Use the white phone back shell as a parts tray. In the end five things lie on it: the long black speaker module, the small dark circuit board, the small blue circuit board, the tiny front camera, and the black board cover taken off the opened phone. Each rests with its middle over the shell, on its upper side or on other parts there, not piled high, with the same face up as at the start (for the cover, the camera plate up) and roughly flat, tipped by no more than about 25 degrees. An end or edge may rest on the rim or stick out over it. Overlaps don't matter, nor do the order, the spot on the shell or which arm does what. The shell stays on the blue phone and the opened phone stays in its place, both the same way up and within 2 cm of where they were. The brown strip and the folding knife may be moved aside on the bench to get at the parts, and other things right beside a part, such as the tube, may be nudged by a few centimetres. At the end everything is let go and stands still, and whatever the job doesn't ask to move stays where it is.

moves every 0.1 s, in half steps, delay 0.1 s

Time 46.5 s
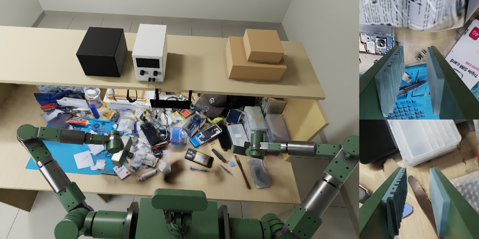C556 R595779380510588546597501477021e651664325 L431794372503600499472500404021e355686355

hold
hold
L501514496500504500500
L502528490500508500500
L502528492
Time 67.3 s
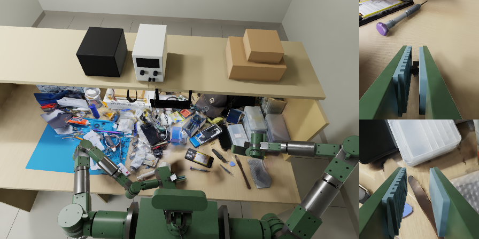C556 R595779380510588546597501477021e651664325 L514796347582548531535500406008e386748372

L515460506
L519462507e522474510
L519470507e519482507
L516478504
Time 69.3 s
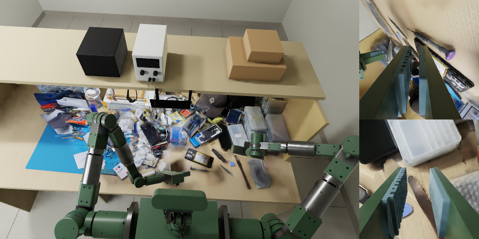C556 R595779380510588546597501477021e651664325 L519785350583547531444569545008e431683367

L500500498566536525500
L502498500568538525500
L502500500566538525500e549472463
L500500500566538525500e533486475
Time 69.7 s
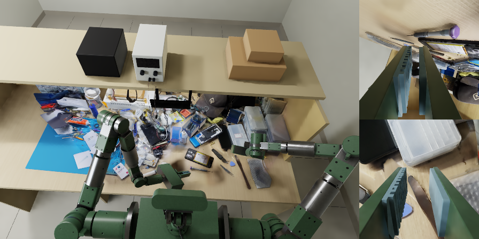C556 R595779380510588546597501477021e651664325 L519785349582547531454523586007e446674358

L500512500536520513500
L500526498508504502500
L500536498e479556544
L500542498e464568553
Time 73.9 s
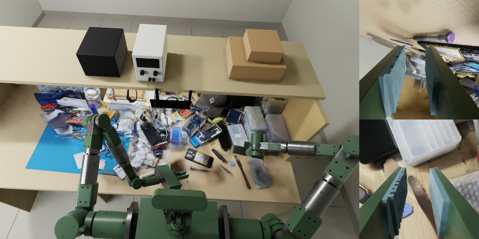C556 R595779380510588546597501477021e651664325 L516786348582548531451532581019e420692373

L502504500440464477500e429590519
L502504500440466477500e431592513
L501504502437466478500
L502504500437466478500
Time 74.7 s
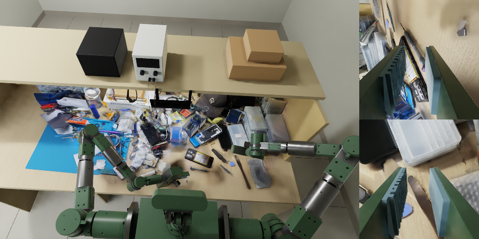C556 R595779380510588546597501477021e651664325 L517788349577556530449583477019e400720378

L506504500434454514500
L506504501440450518500
L506504501443446521500
L508506500447442522500
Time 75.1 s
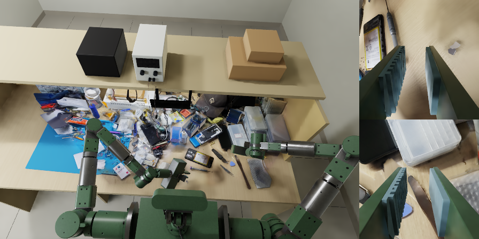C556 R595779380510588546597501477021e651664325 L517790350558578523460552424019e409707377

L508506502451440523500e556468489
L506508500455436524500e561482488
L508508500459432525500
L508510500464432528500
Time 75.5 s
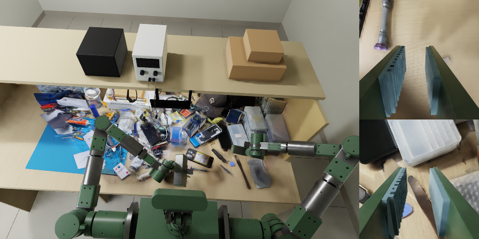C556 R595779380510588546597501477021e651664325 L519791350537592514493518402019e420699375

L510508501470430530500
L505504497483462516500
L501502496497494503500
hold
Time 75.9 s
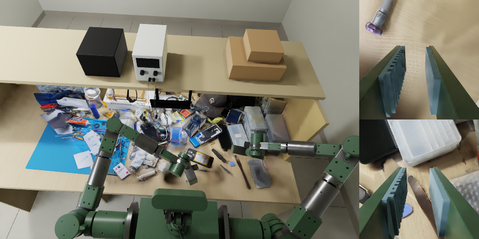C556 R595779380510588546597501477021e651664325 L521793350516599506535500406019e434697371

hold
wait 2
L497502495500534502500
L497504489501568504500
L495504488501574504500
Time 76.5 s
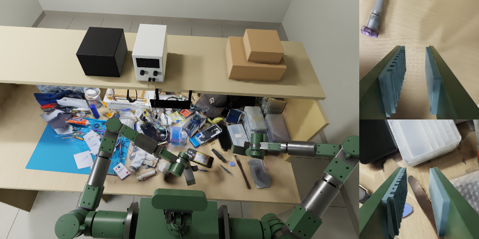C556 R595779380510588546597501477021e651664325 L520793349515599504515501401019e433698372

L493504488501574502500
L493504488501574502500
L495504488501574504500
L495504488501574504500
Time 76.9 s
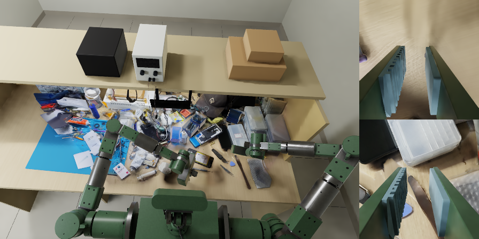C556 R595779380510588546597501477021e651664325 L518794347512599496457502410019e432703373

L493504488501574504500
L493504488501576504500
L493506488501576504500
L498504493500540502500
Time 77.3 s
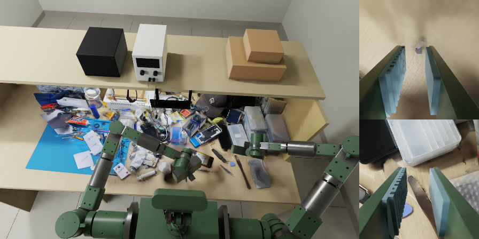C556 R595779380510588546597501477021e651664325 L517795344505600492414500449019e434707373

hold
Le502490499
Le502490499
hold
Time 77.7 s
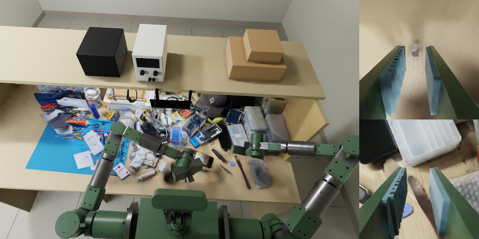C556 R595779380510588546597501477021e651664325 L517795344504599490409499458019e436708373

hold
hold
L501512494507506504500
L504524493515512506500
L503526495509508504500
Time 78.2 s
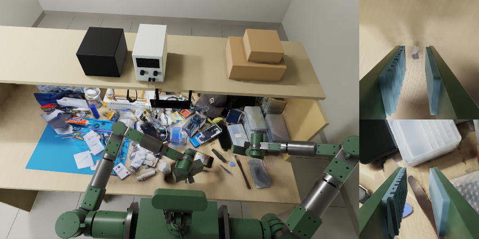C556 R595779380510588546597501477021e651664325 L517796343502600494408499461019e438707372

L502524499
L500518500
L500512498
L500506500
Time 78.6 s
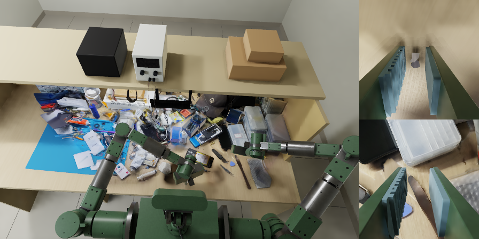C556 R595779380510588546597501477021e651664325 L517800342500600497407499463019e441708371

L500504500
L500502500500500500489
L500502500500500500489
hold
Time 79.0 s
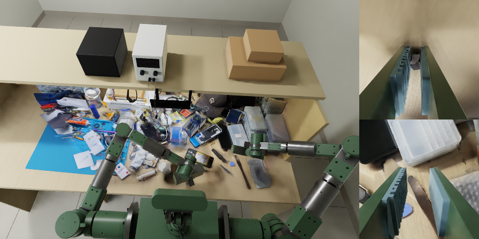C556 R595779380510588546597501477021e651664325 L517801342500600497407499463009e441708371

hold
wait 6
L500496502500472500500
L499494504500444500500
L497498505500438500500
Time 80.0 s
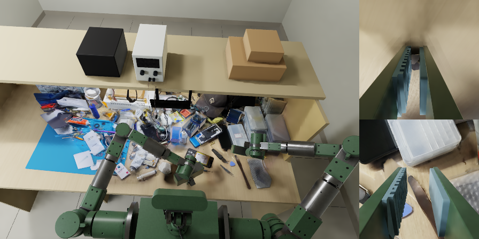C556 R595779380510588546597501477021e651664325 L518801342501600497414499449008e441708371

L497498505500434500500
L499498506500432500500
L499500506500434500500
L497500505500434500500
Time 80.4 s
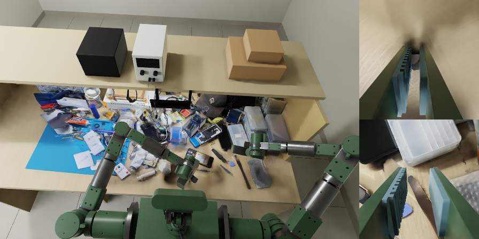C556 R595779380510588546597501477021e651664325 L517801343502600498451499413008e441705371

L497498505502434500500
L499498504502434500500
L499500504500434500500
L499502506500436500500
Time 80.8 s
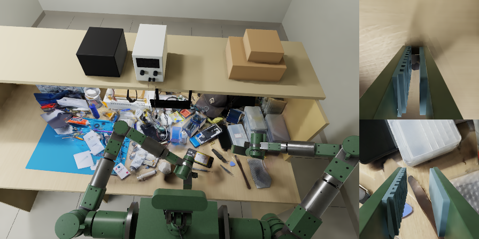C556 R595779380510588546597501477021e651664325 L517801345503600500502500400008e440701370

L497504505500438500500
L497502503500466500513
L500500502500494500513
hold
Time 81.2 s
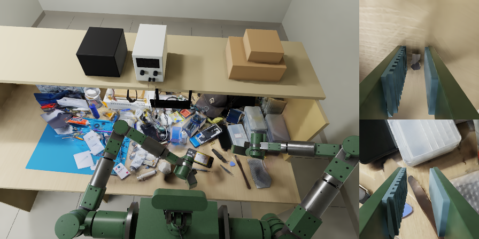C556 R595779380510588546597501477021e651664325 L516801346503600501536500407019e441699370

hold
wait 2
L500492500507500479500
L502486500516500461500
L498484500517502457500
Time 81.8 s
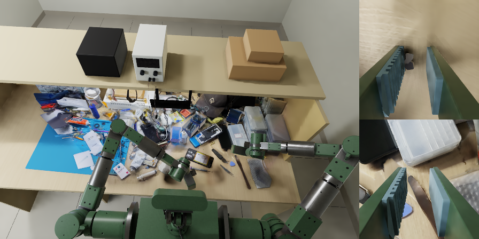C556 R595779380510588546597501477021e651664325 L517801345513599505536500407021e436698371

L500482502517502457500e419524525
L500488502517502457500e419560527
L498492500515502456500
L498494500515500456500
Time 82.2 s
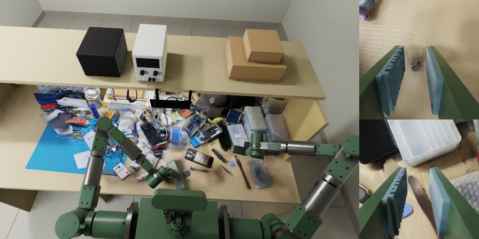C556 R595779380510588546597501477021e651664325 L517798346541590517535501406021e421702375

L496496499515500456500
L497498497515500456500
L496502499515498456500
L495502497515500456500
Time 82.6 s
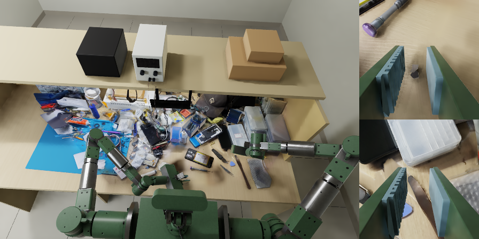C556 R595779380510588546597501477021e651664325 L517796346569568526534501406021e403731377

L495502497515500456500
L496508499508498477500e437602447
L496514499e479540476
L500506500
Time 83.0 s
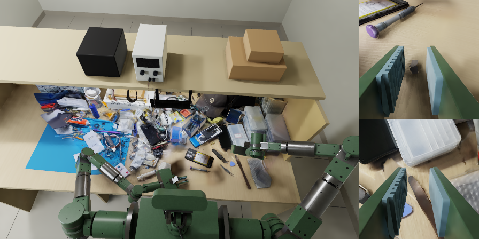C556 R595779380510588546597501477021e651664325 L516798345583545532535500406021e384761366

hold
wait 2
L498502501
L497506503
L499508504
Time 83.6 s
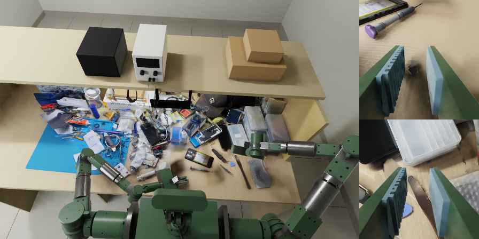C556 R595779380510588546597501477021e651664325 L516798345584545532535501406021e384762366

L500508502
L500506500
hold
L500502500500500500486
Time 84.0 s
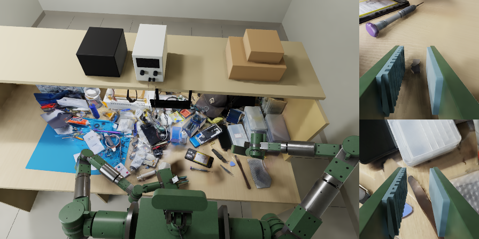C556 R595779380510588546597501477021e651664325 L516799346584544532535501406021e384763365

L500502500500500500486
hold
hold
hold
